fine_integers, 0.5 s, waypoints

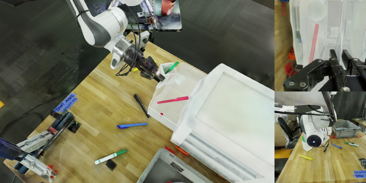R 638 130 208, 61 78 -16, 10 13 99, 13. Camera 1053 33 906, -46 1 -89, 0 100 1
63810,13013,20803,6933,20046,16995,1276

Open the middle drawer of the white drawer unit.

61409,10529,20542,6924,20589,16690,0
